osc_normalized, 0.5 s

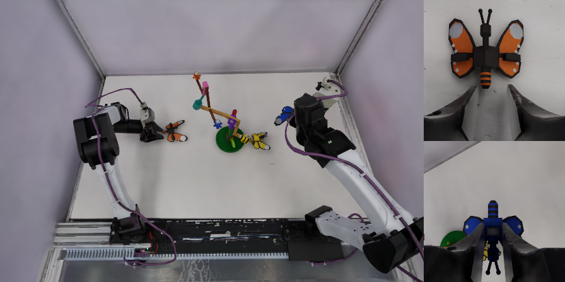R 327 -244 281, 88 -24 -41, -36 -89 -27, 21. L 404 260 30, 16 -90 -41, -98 -20 4, 33. Camera -150 17 968, 48 2 -88, -1 -100 -3

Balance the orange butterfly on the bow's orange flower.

[0.000, 0.000, 0.000, 0.000, 0.000, 0.000, 1.00, 0.007, -0.069, -0.037, -0.006, 0.001, 0.002, 0.25]
